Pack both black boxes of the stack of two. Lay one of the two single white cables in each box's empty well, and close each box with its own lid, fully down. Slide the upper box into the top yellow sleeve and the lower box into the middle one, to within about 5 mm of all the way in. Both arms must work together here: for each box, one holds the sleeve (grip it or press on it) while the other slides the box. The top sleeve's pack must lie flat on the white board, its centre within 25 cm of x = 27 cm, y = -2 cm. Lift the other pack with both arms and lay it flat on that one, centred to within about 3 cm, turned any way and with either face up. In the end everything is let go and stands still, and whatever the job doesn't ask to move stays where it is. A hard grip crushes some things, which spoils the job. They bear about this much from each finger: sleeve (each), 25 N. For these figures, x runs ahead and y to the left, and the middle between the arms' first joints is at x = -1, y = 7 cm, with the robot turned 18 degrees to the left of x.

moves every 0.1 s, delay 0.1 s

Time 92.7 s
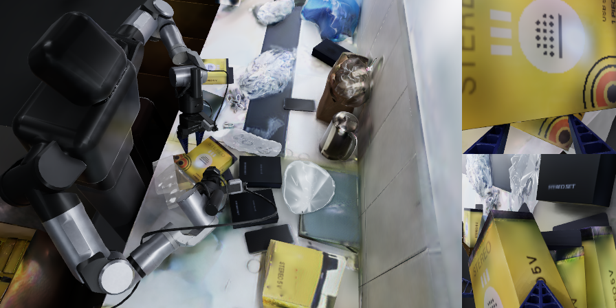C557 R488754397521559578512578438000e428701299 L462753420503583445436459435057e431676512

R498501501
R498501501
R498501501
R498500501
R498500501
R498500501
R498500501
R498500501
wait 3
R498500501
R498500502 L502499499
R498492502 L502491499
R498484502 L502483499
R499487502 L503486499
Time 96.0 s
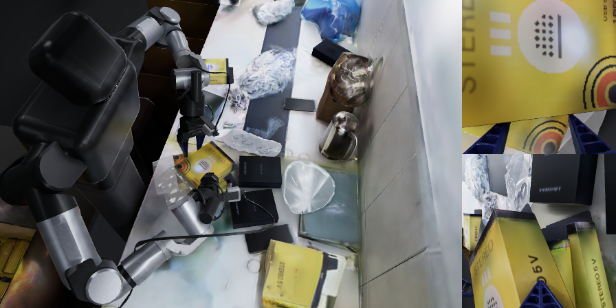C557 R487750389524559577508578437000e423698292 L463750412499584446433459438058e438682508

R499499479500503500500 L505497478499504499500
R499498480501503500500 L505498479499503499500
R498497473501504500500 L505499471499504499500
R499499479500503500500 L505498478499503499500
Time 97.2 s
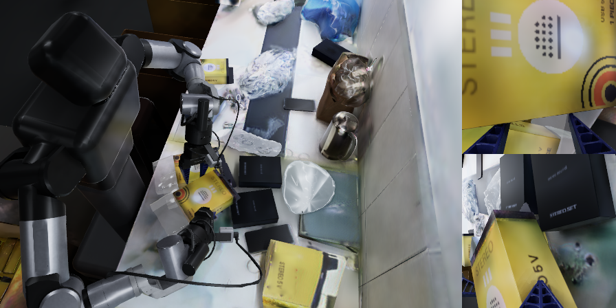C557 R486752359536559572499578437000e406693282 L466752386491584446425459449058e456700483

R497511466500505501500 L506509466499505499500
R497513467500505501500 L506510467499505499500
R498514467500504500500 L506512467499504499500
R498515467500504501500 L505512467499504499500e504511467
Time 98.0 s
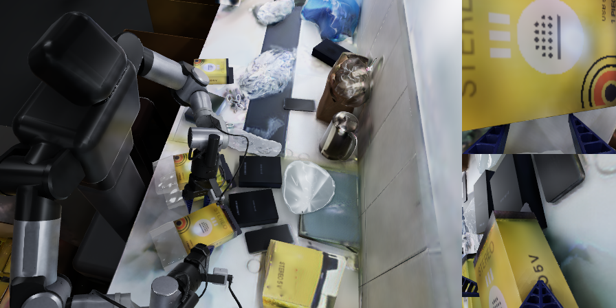C557 R486764330545559567490578438000e397695282 L469764360484584448418459460058e463707456

R498515469500504500500 L506513468499504500500
R498516469501504501500 L505513468499504500500
R498516469501505501500 L505513468499504500500
R499513472500504501500 L505512470499503500500
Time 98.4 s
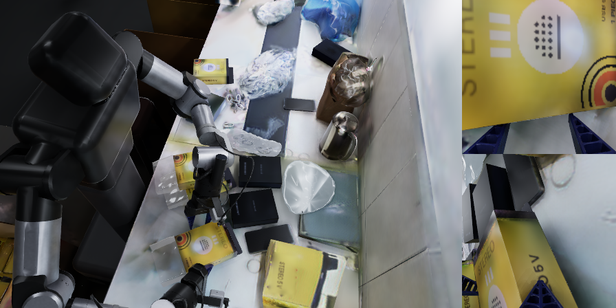C557 R485771317549559564486578439000e397698283 L471771347480584449415459466058e464707443

R500508482 L504507480
R500507488500501500500 L503507485499501500500
R500508489501502499500 L503509486
R500509489 L502508486499501500500e504492485
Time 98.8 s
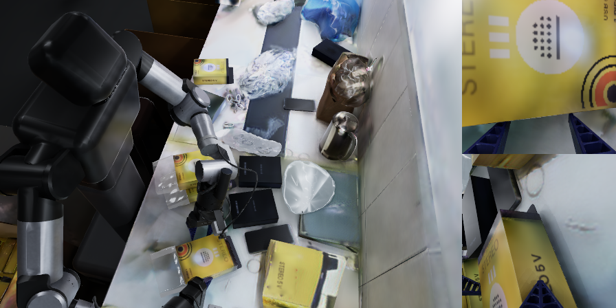C557 R484775310552559562483578439000e399699285 L472775341479584450415459468058e464705434

R501505494 L502504491e506491491
R501504499 L503504495
R501505501 L502506497
R501506501 L500506497
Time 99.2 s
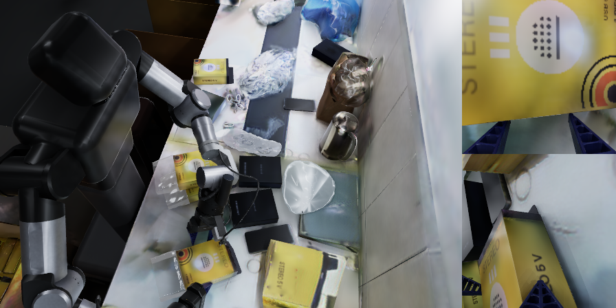C557 R484778307552559561483578440000e400701286 L472778339478584450414459469058e465704431

R501503502 L500503497
R500503502 L499502497e504495499
R500503502 L499503497e505494499
R500504503 L501503498
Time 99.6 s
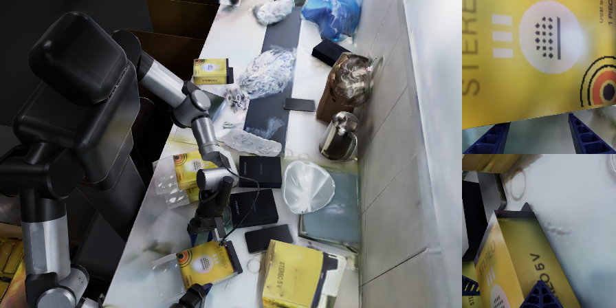C557 R484780307552559561483578440000e402702287 L472780338478584449414459469058e465703430

R500504503 L501504499
R500505503 L500504498
R500503503 L499502498
R499501503 L499500498
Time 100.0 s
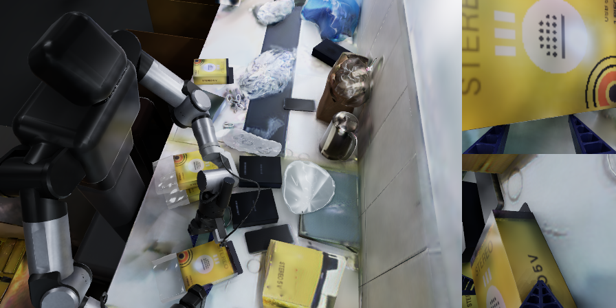C557 R485781307553559562483578440000e403702288 L473781338479584450414459469058e465702430

R499500503 L499499498e503497500
R499500503 L499499498e503497500
R499500502 L500499498
R499501502 L500499498
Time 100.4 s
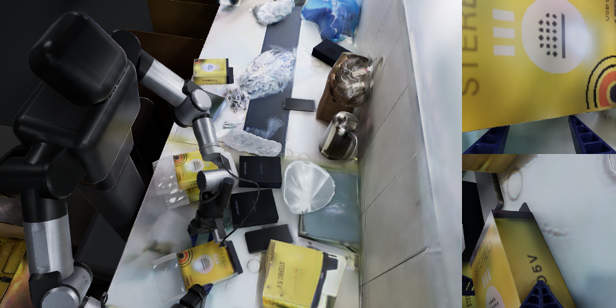C557 R485781307553559562483578440000e403702288 L473782338478584450414459469058e466702430

R499501502 L500498498
R499500502 L500498498
R499500502 L500499498
R499500502 L500498498
R499500502 L500498498
R499500502 L500498498
R499500502 L500499498
R499500502 L500499498
R502499494 L497497506
R505497487 L494495513
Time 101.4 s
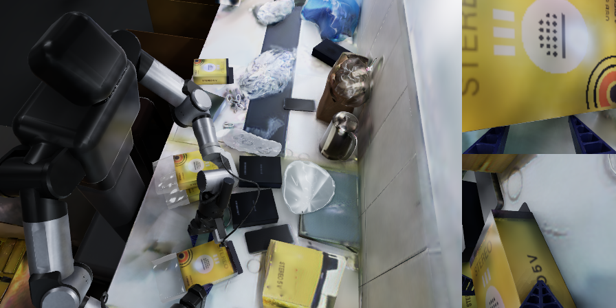C557 R484781307552559563484578440000e403701287 L472781339479583449414459469058e466702433

R506475489 L493483528499501500500
R505454494 L493473539499501500500
R501445502 L494467542498501499500
R500447508 L492465540497501499500
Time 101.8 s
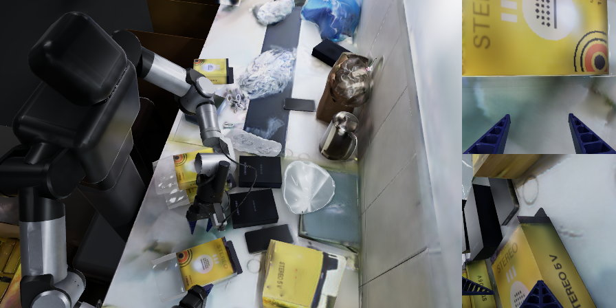C557 R485770306551559563482579441000e400697283 L471773349480582447414459469058e469701446

R498456522 L492468542497501499500
R497465534499499499500 L493470544497501500500
R495481539499497499500e485496498 L493479542498500500500
R496493535e490503502 L494487537498500499500
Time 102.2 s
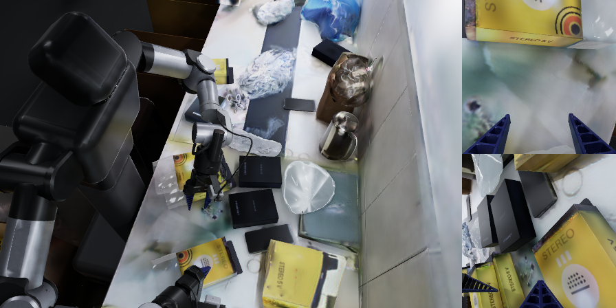C557 R484754317550559563483578440000e391689278 L469760366481580443413459472058e469696467

R497497532 L493491535
R497497532499499499500 L494495536498500500500
R497498533 L494498537497500500500e479493537
R497498532499499499500 L493500538
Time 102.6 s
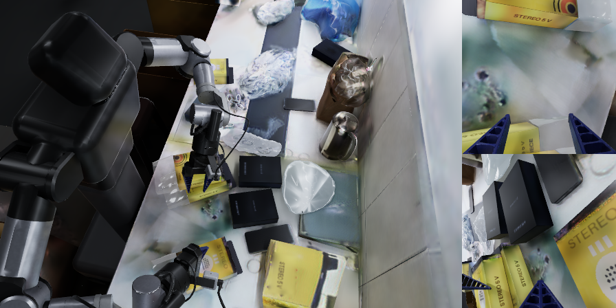C557 R481753332550559564485578440000e388690278 L468756380482578440413459473058e464692482

R497499533500498500500 L494500537499500500500
R497499533e503507504 L495501537498500500500
R499497533e503508505 L494502537498500500500
R498497534500499498500 L495502538498500500500
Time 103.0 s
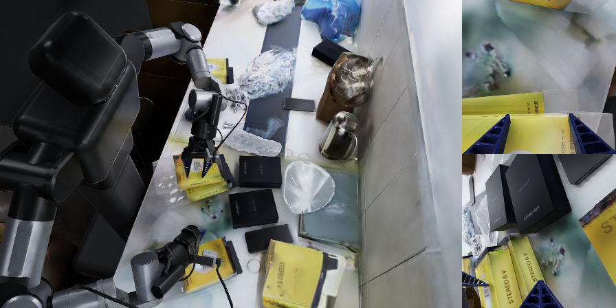C557 R479753348548559565485578440000e389692279 L466756396483576437412459475058e454685497

R498498534 L494501538
R499498534499499498500 L495502538499499500500
R499499534499498499500 L494501537e475481521
R498500535 L493502538499499501500e475481518
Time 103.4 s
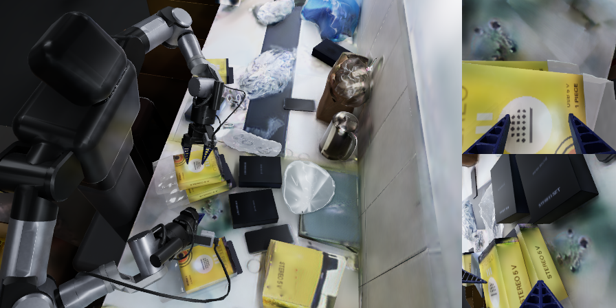C557 R477754360547560565486578439000e390695282 L465755409484574435411460477058e446678505

R498501533 L493501537498499500500
R498502533500499498500 L495503539499499500500
R499504533500498498500 L495502539499500501500
R499505530 L496502535499499501500
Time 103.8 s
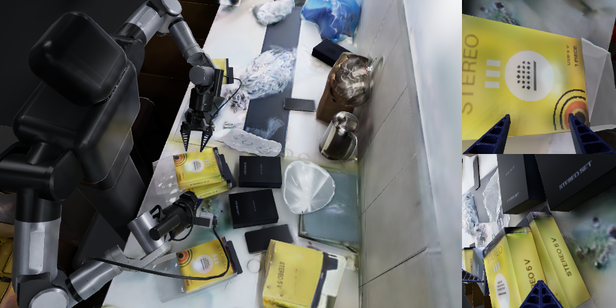C557 R474756377546559566488578438000e393704288 L463755425484571431411460479058e437669511

R501502518e501515515 L496502524
R501502514e500512513 L496502511e490503503
R501503513 L498501503e491508501
R500503514500500500500 L498500501
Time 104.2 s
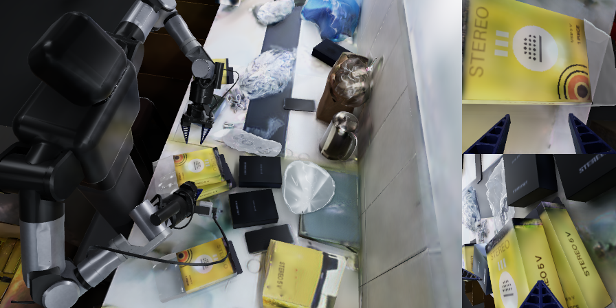C557 R473757384545559567489578438000e394709294 L462756430485571431411459478058e434666513

R501503510 L498500502
R502503507 L497501502
R503502505 L497501502
R502501504 L498500501e493508501
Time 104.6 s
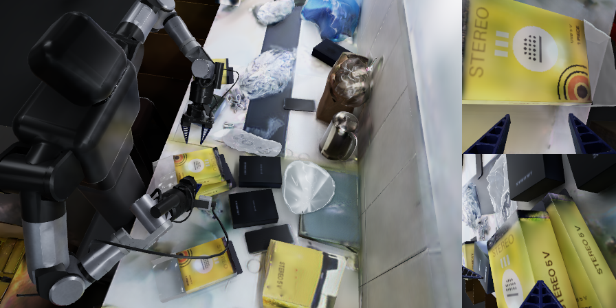C557 R472758390545559567489578439000e394712298 L462756430485571431411459478058e432668513

R503502502500500499500 L498500501e492509501
R502502502
R503502502
R503500502
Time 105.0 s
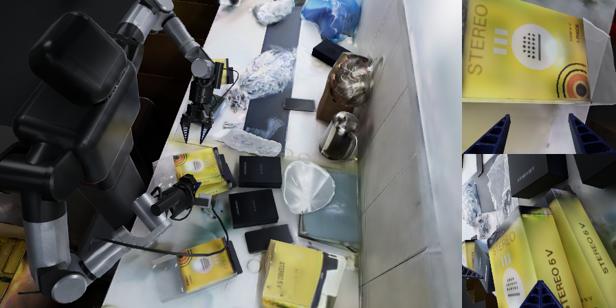C557 R472759392545559568490578439000e394713299 L462756431484571431412459478058e431670513

R503501500
R503501499 Le494508500
R503501498 Le494508500
R503501497
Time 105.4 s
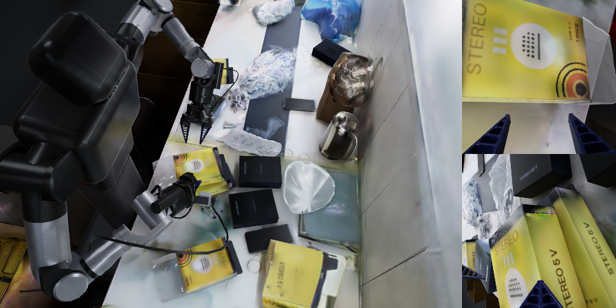C557 R472759393545558568490579439000e394714300 L462756430484571431412459478058e430671513

R503501497
R503501497
R503500497
R502500498
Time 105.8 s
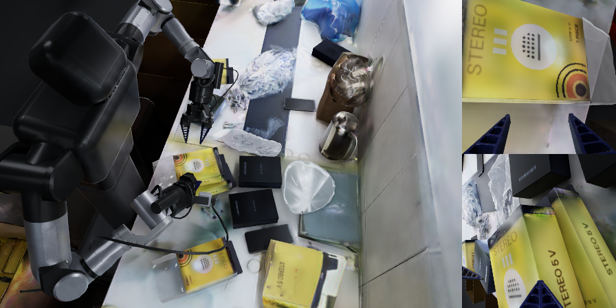C557 R472759392545559567490578439000e394714300 L462756431484571431412459478058e430671513

R502500499
hold
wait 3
R501509500 L501511498
R501516501 L502520497
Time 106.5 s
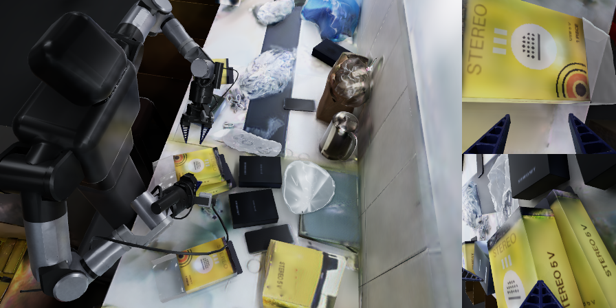C557 R473760392545559567490578439000e394714300 L462756430484571431412459478058e430672513

R499519502 L501521497
R498511502 L501512499
R498507503 L501509498e495515496
R498506505 L501510497e495517495
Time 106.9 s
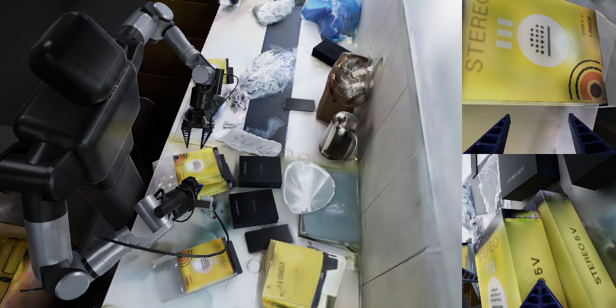C557 R473765392546559567489578439000e394715301 L462763429484571431412459478058e429679511

R498507504 L502510496
R498506503 L502509498
R498504503 L501507498
R498504503 L501506499
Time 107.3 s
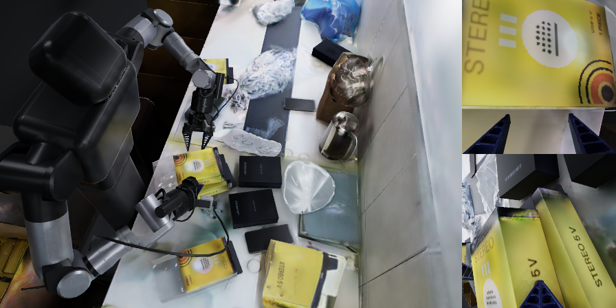C557 R473767393546559567490578439000e394715302 L463766428485571431412459478058e429684510

R497503504 L501503497
R497502505 L501501496
R497500505 L501500495e498507497
R497501504 L500500495e497507497
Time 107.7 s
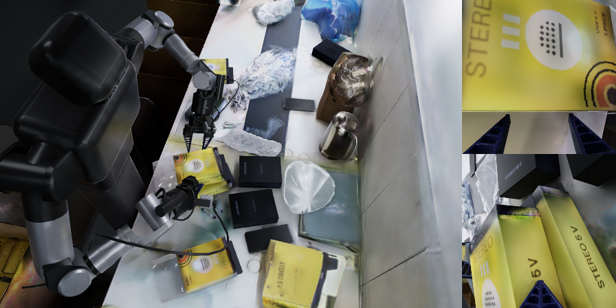C557 R473767394546559567490578439000e394716303 L463768427484571432412459478058e429685509

R497501503 L501499497
R497501503
R497501502
R497500502
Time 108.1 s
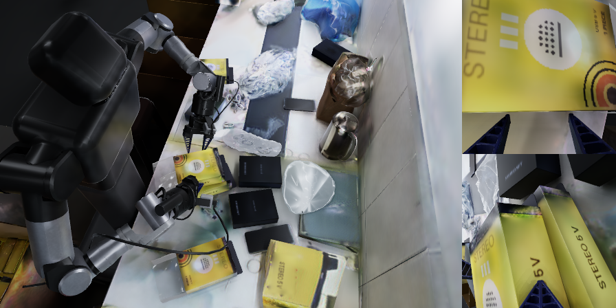C557 R473768395546559567490578438000e395716303 L463768426484571432412459478058e428686509

R497500502
R497501502
R497501502
R497501502
R497500502
R498500502
R498500502
R498500502
R498500502
R499500502
R499500502
R498500502
R498500502
R499500502
R499500502
R498496502 L501496499
R498493502 L501493499
R504494503501492500500 L498494497500493499500
R509496504501485500500 L496497495499486499500
R513497504500483499500 L495498493499483499500
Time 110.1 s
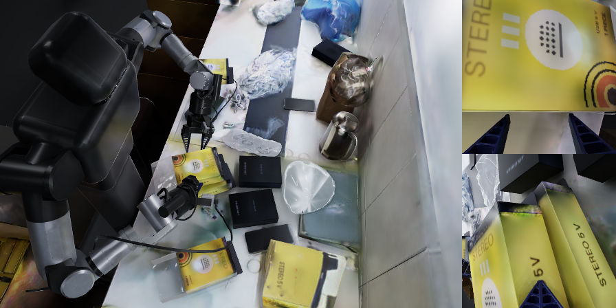C557 R474767395538559571495578438000e401714301 L461766425491571430414459469058e425684510

R512498505500483499500 L495498494500483499500
R510499505500483500500 L495497493500483499500
R510500506500483500500 L496497493499483499500e474497502
R510500506500483500500 L496498492499483499500e471503499
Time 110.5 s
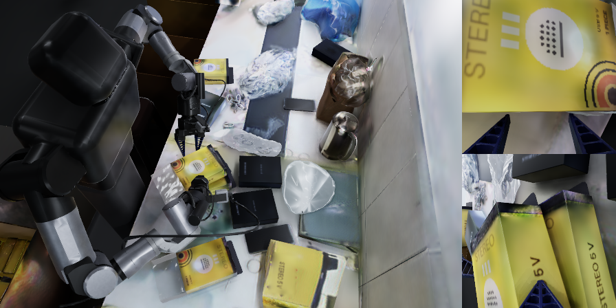C557 R479766397520558579512578439000e417709301 L458766423508572431425459449058e415682512

R509500506499484500500 L497498492499484499500
R506499504500490500500 L500497494499490499500
R505498504500492500500 L501497496500492499500
R504499504500491501500 L501498495500491498500
